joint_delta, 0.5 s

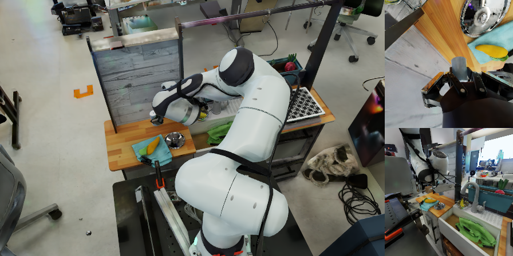R joints -38 68 40 -111 -10 180 -78, 644 113 94, 32 50 -81, -89 46 -7, 43. Camera -274 148 1166, 60 -14 -79, -22 -98 0

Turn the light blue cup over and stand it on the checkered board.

R538321409408513439555460
